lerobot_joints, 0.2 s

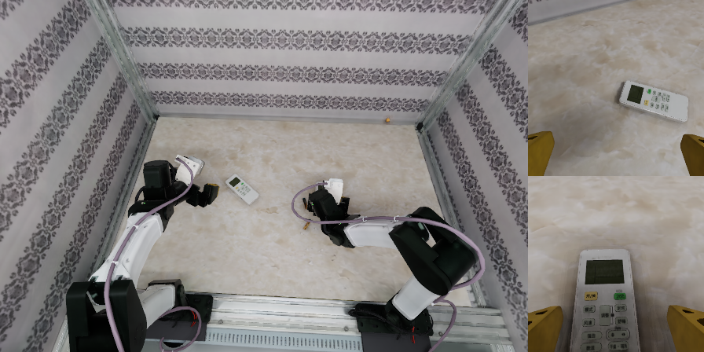R joints 39 101 38 17 36 29, 356 -141 43, 81 -10 -58, -10 -99 4, 75. L joints 5 67 38 -11 25 19, 336 265 156, 73 -35 -59, -43 -90 1, 92. Camera -88 45 872, 53 3 -85, 5 -100 -1
{"right_j1.pos": 39.3, "right_j2.pos": 100.9, "right_j3.pos": 38.1, "right_j4.pos": 16.8, "right_j5.pos": 35.7, "right_j6.pos": 28.9, "right_grip.pos": 80, "left_j1.pos": 4.7, "left_j2.pos": 66.7, "left_j3.pos": 38.2, "left_j4.pos": -11.3, "left_j5.pos": 25.2, "left_j6.pos": 18.6, "left_grip.pos": 98}

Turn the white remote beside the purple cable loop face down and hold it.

{"right_j1.pos": 38.5, "right_j2.pos": 105.4, "right_j3.pos": 37.5, "right_j4.pos": 24.6, "right_j5.pos": 33.3, "right_j6.pos": 27.1, "right_grip.pos": 80, "left_j1.pos": 4.7, "left_j2.pos": 66.7, "left_j3.pos": 38.2, "left_j4.pos": -11.3, "left_j5.pos": 25.2, "left_j6.pos": 18.6, "left_grip.pos": 100}
